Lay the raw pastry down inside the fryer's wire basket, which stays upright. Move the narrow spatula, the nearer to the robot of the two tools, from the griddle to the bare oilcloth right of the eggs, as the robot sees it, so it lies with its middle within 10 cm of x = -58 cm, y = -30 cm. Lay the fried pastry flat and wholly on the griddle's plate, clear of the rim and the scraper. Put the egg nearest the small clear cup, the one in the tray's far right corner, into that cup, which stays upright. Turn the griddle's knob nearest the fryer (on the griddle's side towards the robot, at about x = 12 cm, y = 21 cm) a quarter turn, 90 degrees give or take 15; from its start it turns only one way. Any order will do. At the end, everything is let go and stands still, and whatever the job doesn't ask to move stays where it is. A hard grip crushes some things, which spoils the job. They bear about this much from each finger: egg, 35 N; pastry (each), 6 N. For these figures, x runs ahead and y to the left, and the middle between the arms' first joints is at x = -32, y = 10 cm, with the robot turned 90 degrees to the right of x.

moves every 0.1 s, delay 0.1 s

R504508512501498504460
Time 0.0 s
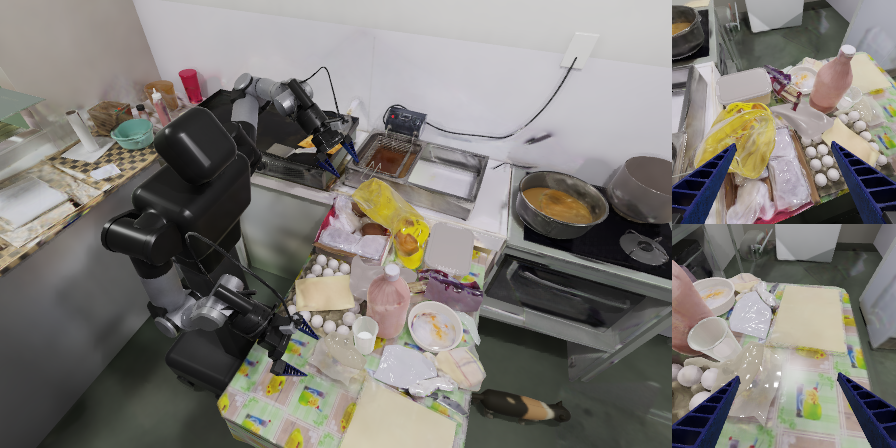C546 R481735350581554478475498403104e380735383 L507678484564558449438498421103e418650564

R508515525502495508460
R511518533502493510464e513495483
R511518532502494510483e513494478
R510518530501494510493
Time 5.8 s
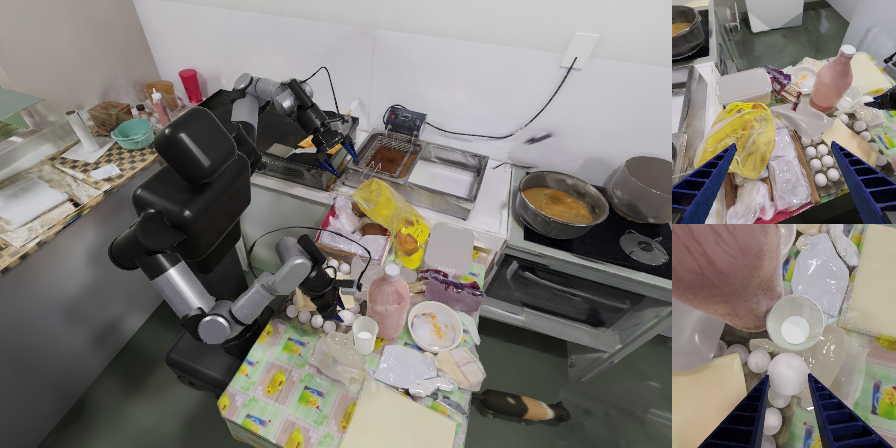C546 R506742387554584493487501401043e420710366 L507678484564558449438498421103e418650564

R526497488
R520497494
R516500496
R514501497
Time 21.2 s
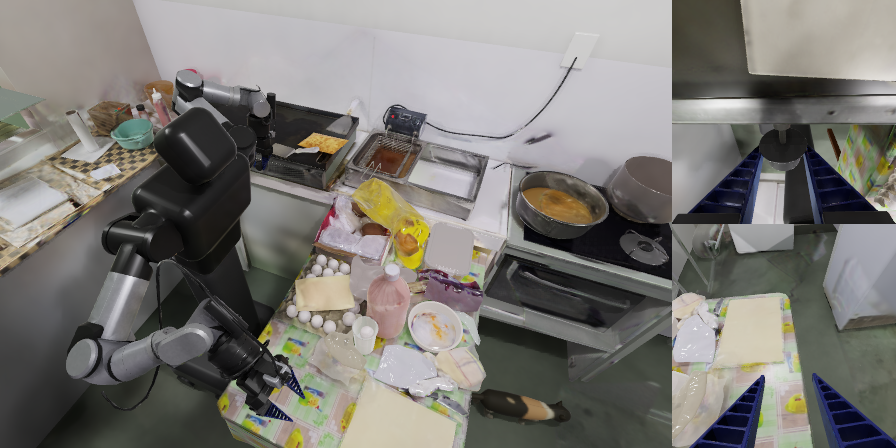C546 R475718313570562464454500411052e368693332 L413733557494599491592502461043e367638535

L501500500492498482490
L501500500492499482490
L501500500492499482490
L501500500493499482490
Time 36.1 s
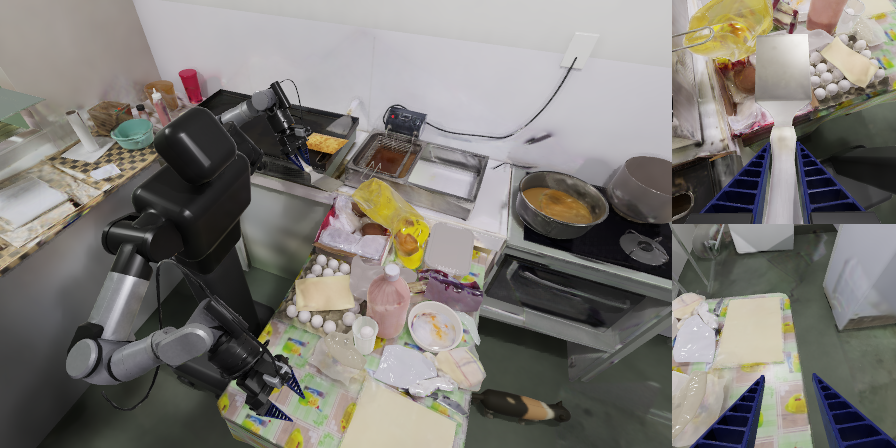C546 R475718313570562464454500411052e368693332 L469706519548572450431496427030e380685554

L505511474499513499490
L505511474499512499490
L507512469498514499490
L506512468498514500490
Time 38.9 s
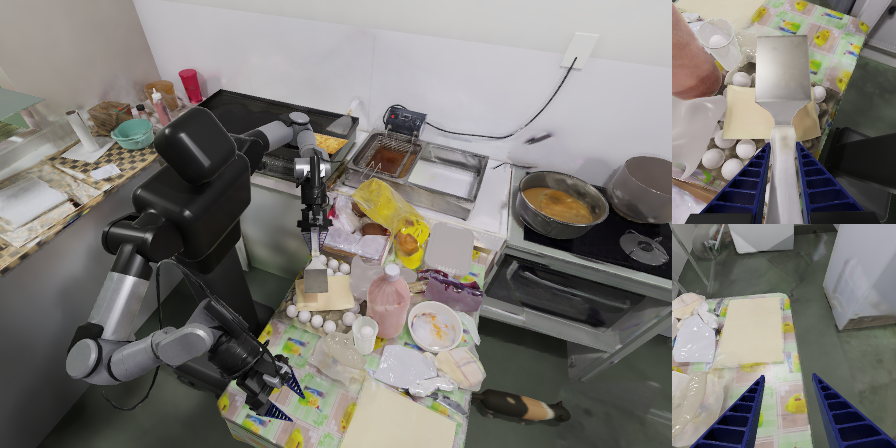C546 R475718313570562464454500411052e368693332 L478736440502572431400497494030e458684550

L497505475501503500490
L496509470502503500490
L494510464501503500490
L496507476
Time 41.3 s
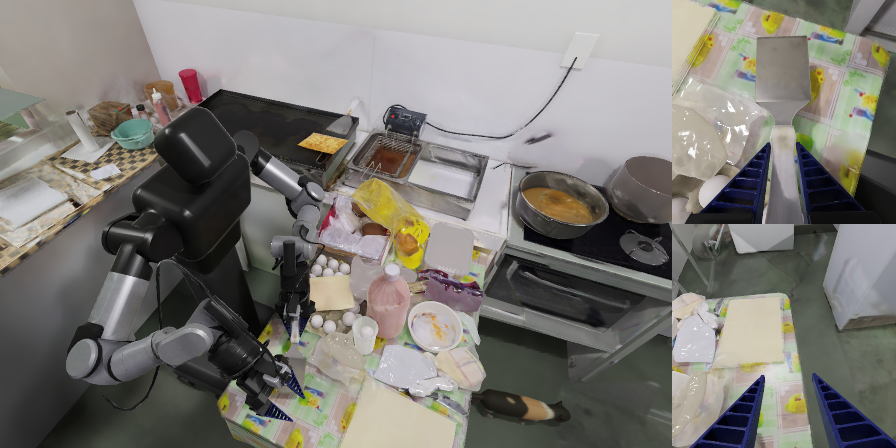C546 R475718313570562464454500411052e368693332 L464758374498581441400500504030e469709478

L498516492
L498520493
L495523494e498499494
L497514496e502495495
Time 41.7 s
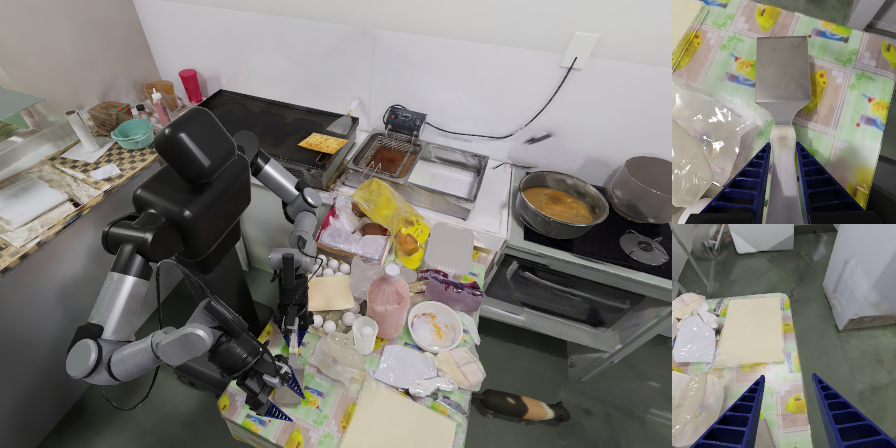C546 R475718313570562464454500411052e368693332 L462766369497581442400499504030e467710473

L500511498
L500510498
L498511499
L498509498
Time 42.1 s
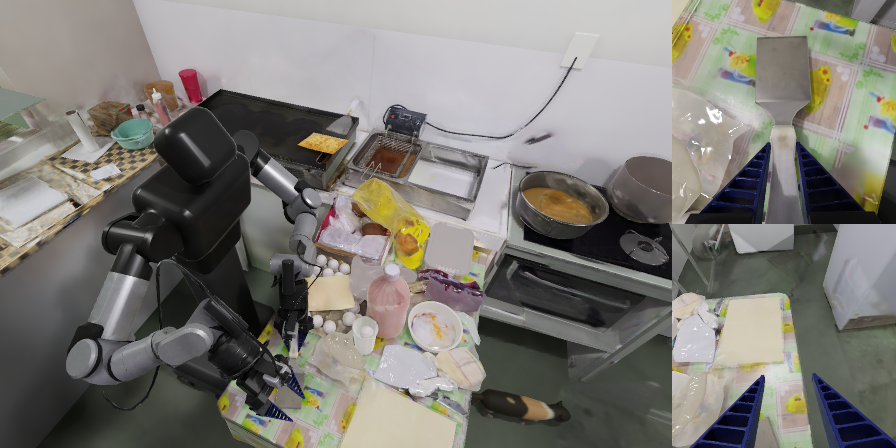C546 R475718313570562464454500411052e368693332 L463770369498582442400500504030e467709472

L498507498e503495497
L498506499e504493497
L500506500
L500506500
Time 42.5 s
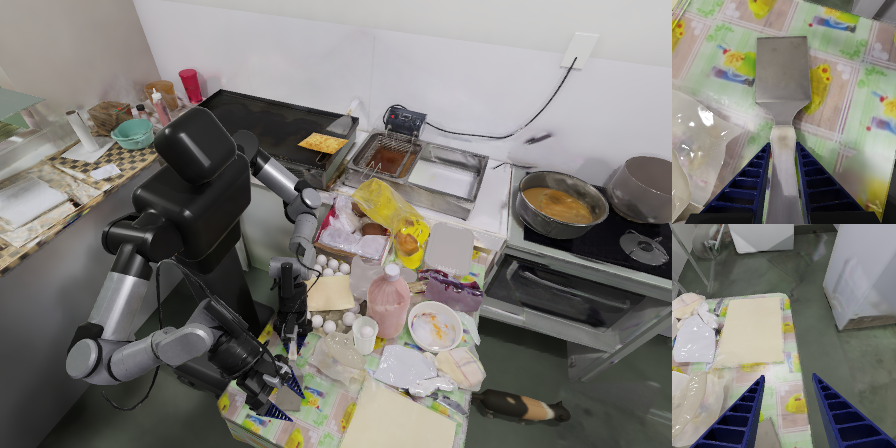C546 R475718313570562464454500411052e368693332 L462773368498582442400500504030e467708472

L500505499
L498504498
L498502499
L498501500e503495498
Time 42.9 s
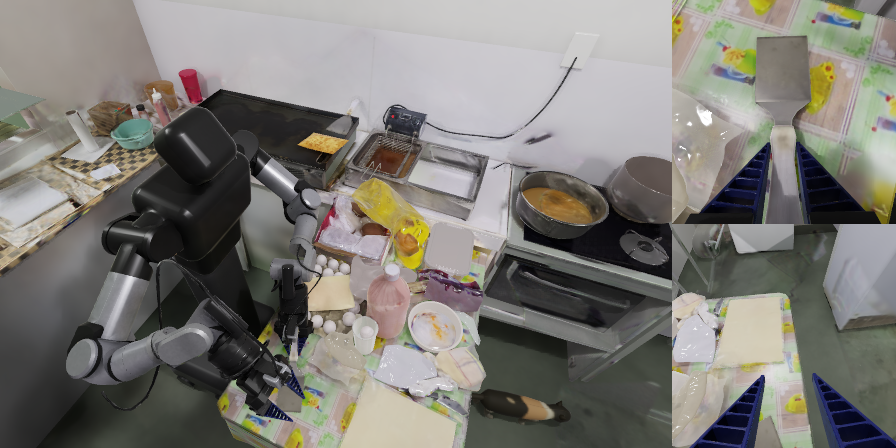C546 R475718313570562464454500411052e368693332 L462774368498581442400500504030e467708471

Le503495498
hold
hold
hold
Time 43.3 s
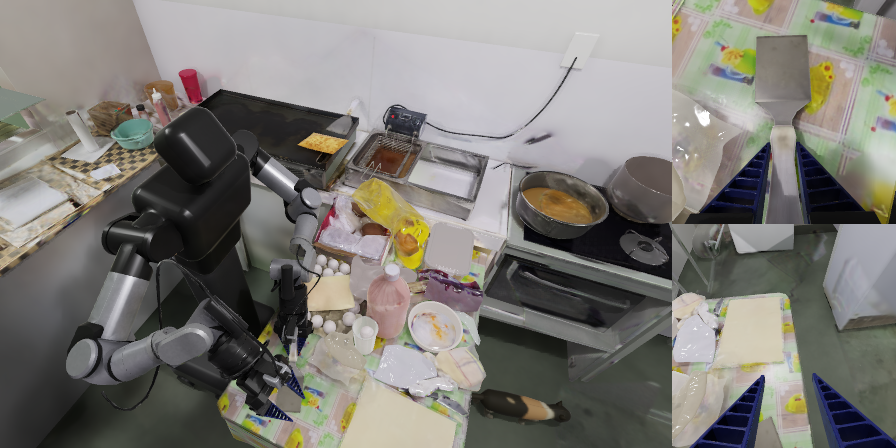C546 R475718313570562464454500411052e368693332 L462775368497581442400500504030e467707471

L500500500501500500515
L500500500501500500515
L500500500500500500513
hold
hold
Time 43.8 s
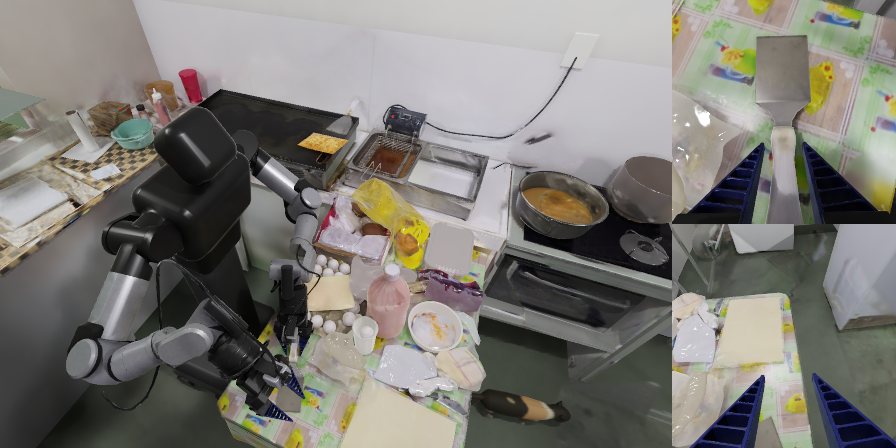C546 R475718313570562464454500411052e368693332 L462774368497582442400500504043e468707471

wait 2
L500483503
L500466505
L504458511499496504500
L507461519498492508500
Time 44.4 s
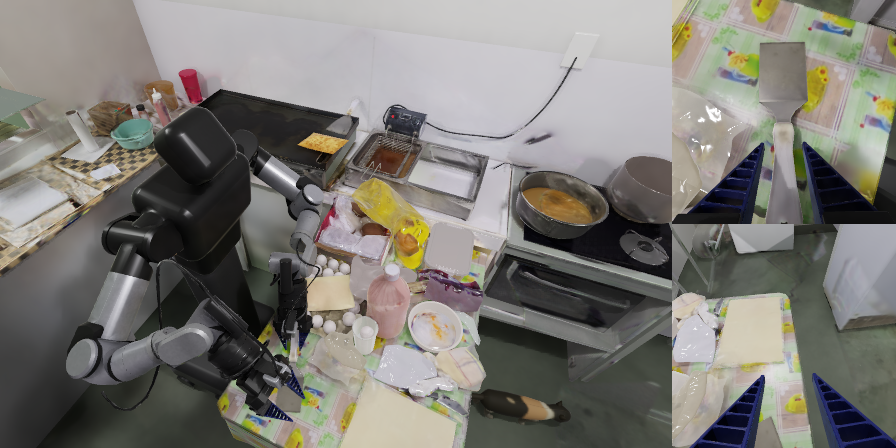C546 R475718313570562464454500411052e368693332 L462766370497582443400498502043e470705474

L511473525498488511500
L510483527498487513500
L511489529498486514500
L511489528498486514500
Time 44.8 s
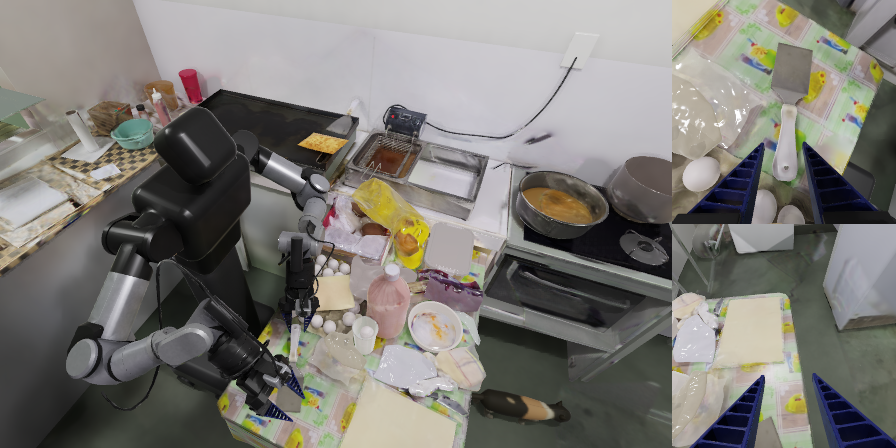C546 R475718313570562464454500411052e368693332 L467756382493579440404479483043e475704487

L511490529498486514500
L512490530498486513500
L512492531498486513500e493510536
L512493531498485513500e490510535
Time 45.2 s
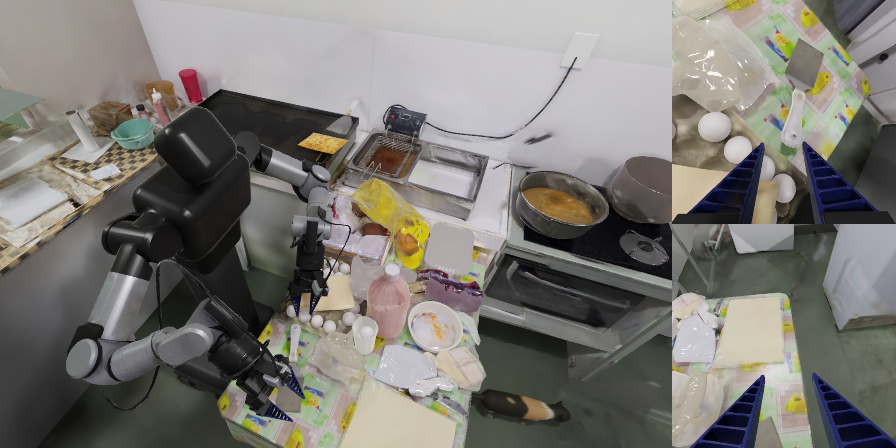C546 R475718313570562464454500411052e368693332 L472752394491576436415460465043e474706501

L512495532498485513500
L512495532498485513500
L512497532498485513500
L512498533499485513500
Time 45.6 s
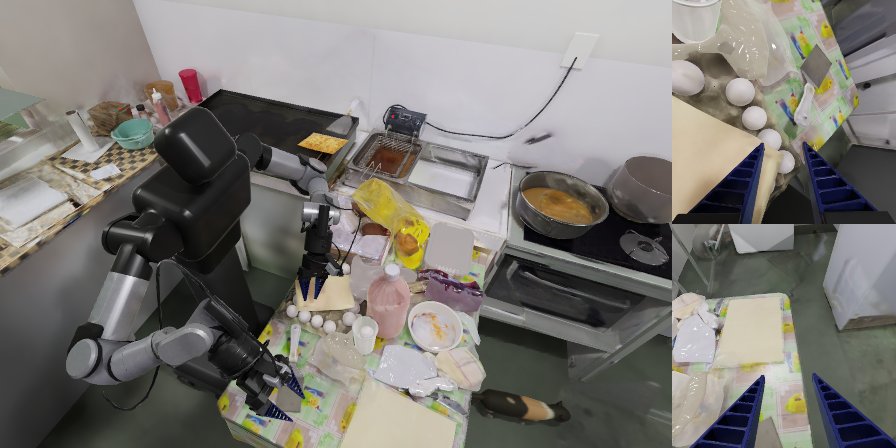C546 R475718313570562464454500411052e368693332 L476751405490573433431446451043e471708514

L513499534499485513500
L513500533499484512500
L514502534499484513500e480503529
L513503534499485513500e479503527
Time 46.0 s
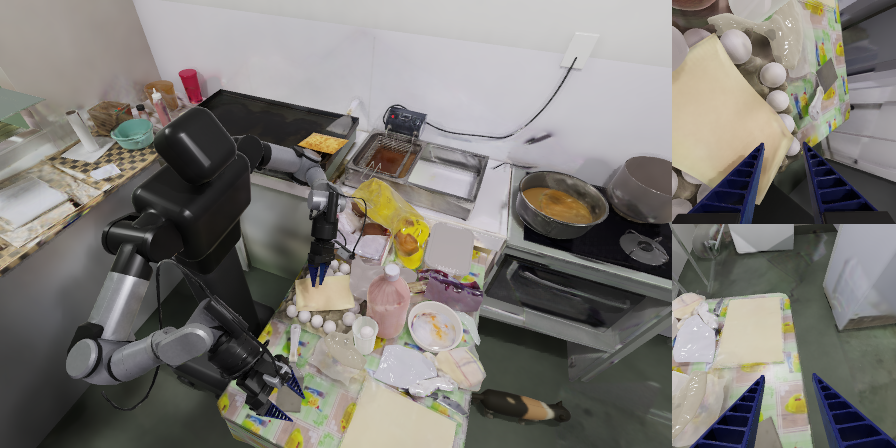C546 R475718313570562464454500411052e368693332 L481751419492571430455434439043e465707527

L509503521500491507500
L508504517499492506500
L509504518498491508500
L511506522500491508500
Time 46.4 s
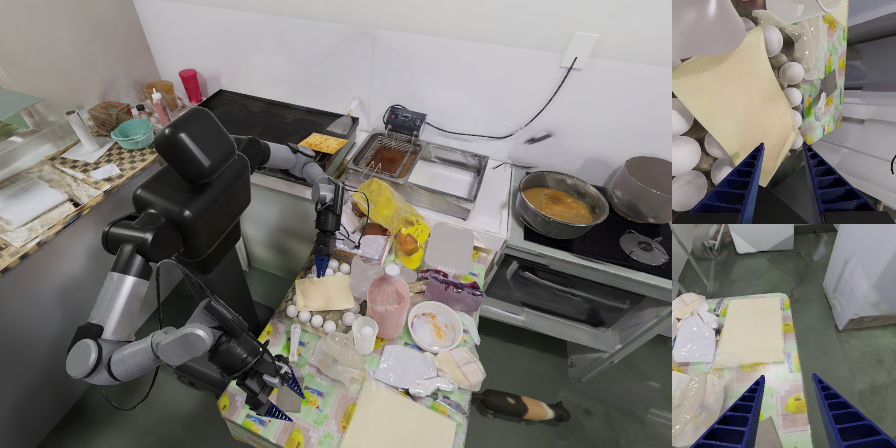C546 R475718313570562464454500411052e368693332 L484752429493568427476428435043e459708535

L508503513500495505500
L506503510500496504500
L506504510500495504500
L506504511500495503500
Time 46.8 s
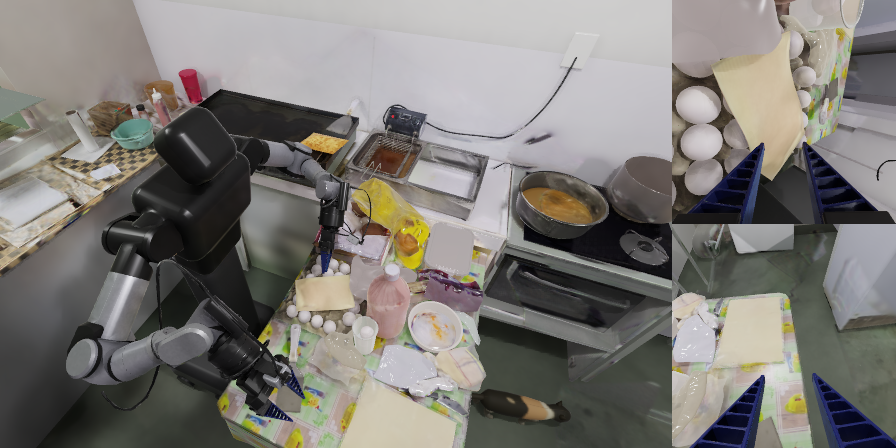C546 R475718313570562464454500411052e368693332 L487754434493568427484427433043e457707538

L505502508499497503500
L504502506499498503500
L504502506500497502500
L503502506500497502500
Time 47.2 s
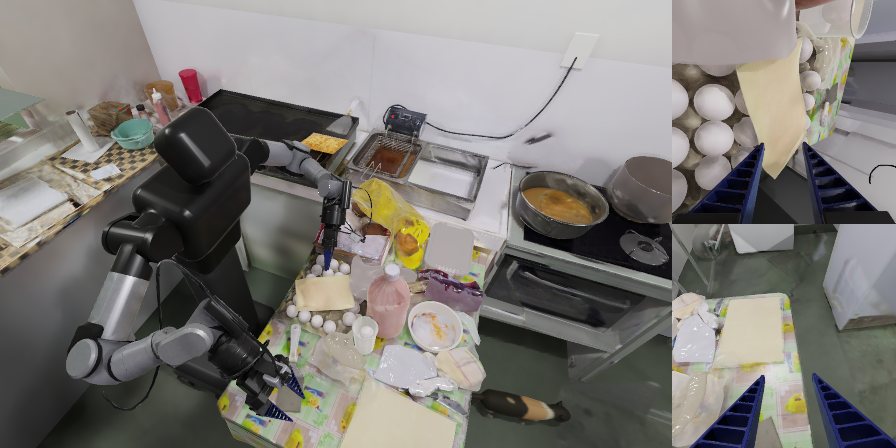C546 R475718313570562464454500411052e368693332 L488755437494567426491426433043e455707539

L503501505
L504501505500498502500
L503501504
L502501502
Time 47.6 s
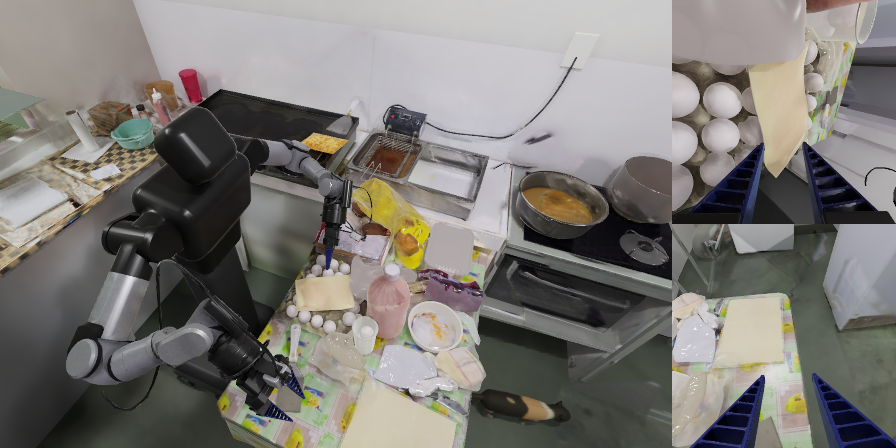C546 R475718313570562464454500411052e368693332 L489755438494567426494426433043e454707540

hold
hold
hold
L502510500500500500480
L503520498500500500480
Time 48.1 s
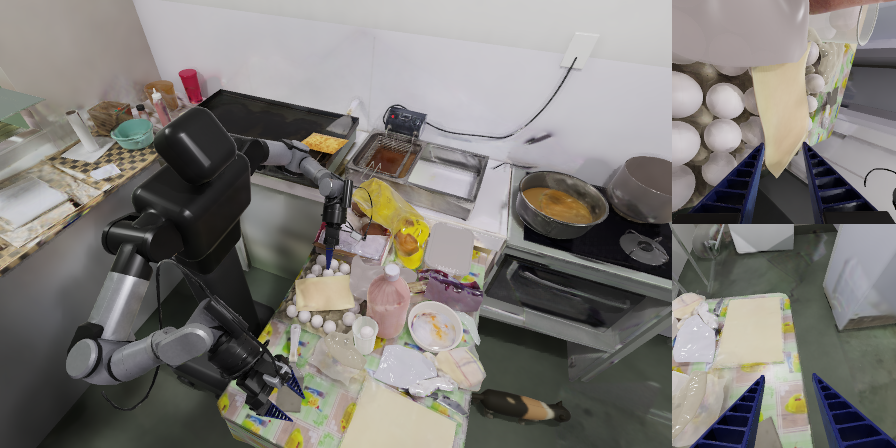C546 R475718313570562464454500411052e368693332 L490756439494567426495426433039e454707540

L502523495500500500488
L502521493
L501513489
L499506487
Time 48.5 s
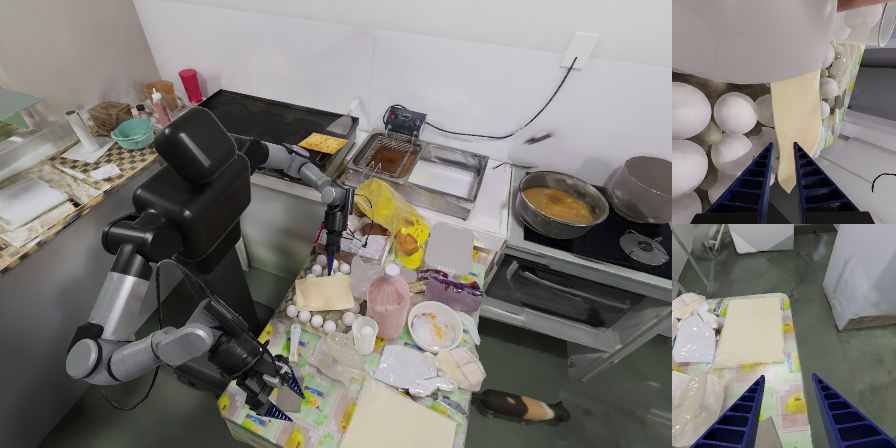C546 R475718313570562464454500411052e368693332 L490764437494567426495426433024e454711537

L499499485497500500500
L499497485494500500500
L499493486492500501500
L500490488490499501500
